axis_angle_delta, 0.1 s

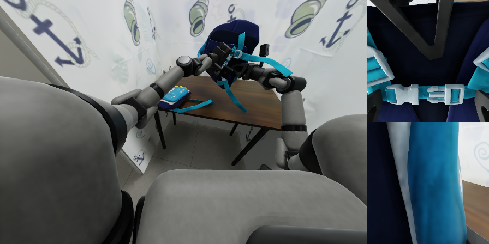R 646 -212 236, 79 61 -1, 60 -78 -18, 44. L 650 -151 260, 55 -81 -18, 12 30 -95, 89. Base. Camera 62 62 426, 69 0 -72, 1 -100 0

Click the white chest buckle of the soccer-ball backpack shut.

right position: 0.0 -0.1 0.0; rotation: -0.49 0.82 0.29 0.1; gripper: 0.0
left position: 0.1 -0.4 0.1; rotation: -0.15 -0.79 -0.60 0.3; gripper: 8.0
base: 0.0 0.0 0.0
